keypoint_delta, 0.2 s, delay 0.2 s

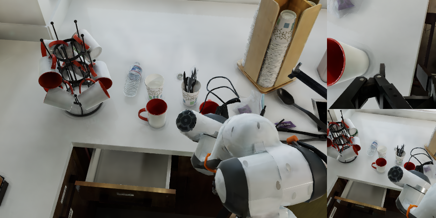R 194 1143 717, 36 86 36, 10 35 -93, 52. Camera 1245, 0 80 60, 100 0 0

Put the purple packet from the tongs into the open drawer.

R555495550511507489515496476
